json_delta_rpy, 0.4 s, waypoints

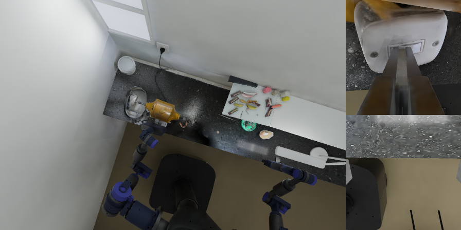R 420 -474 92, 3 1 -100, 0 -100 -1, 90. L 457 360 70, 28 -18 -94, 2 -98 20, 0. Camera 441 262 1512, 8 2 -100, 28 -96 0

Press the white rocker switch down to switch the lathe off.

{"left": {"position": {"x": 1.2, "y": -0.3, "z": -3.3}, "rotation": {"roll": 0.0, "pitch": 0.1, "yaw": -0.1}}}
